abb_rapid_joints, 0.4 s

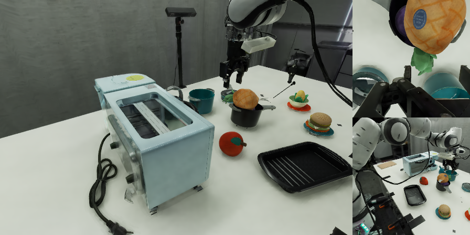R joints -2 43 -2 -72 1 115 -3, 744 -51 155, -1 -2 -100, 1 100 -2, 66. Camera 283 560 445, 70 -50 -52, -59 -81 -2
MoveAbsJ [-2.3,42.6,-2.1,-71.7,0.7,114.8,-2.8], vmax, fine, tool0;
g_MoveTo 66.2;

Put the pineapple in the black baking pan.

MoveAbsJ [-2.8,43.5,-1.9,-70.0,1.6,114.1,-4.2], vmax, fine, tool0;
